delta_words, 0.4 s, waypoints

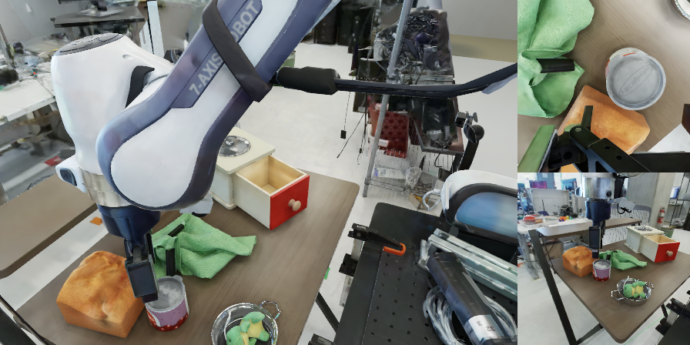R -167 434 357, 1 100 -1, 30 -1 -95, 83. Camera 528, 0 56 83, 100 0 0

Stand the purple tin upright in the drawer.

R right 18 up 2 tipaway 1 ccw 1 open 1
